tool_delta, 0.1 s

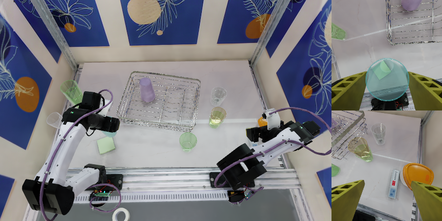R 403 779 383, -19 71 68, 97 1 26, 93. L -278 778 408, 8 92 39, 98 1 -22, 75. Camera 950, -1 85 52, 100 1 0

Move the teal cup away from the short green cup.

R500500500500500500501 L532422524513507471459
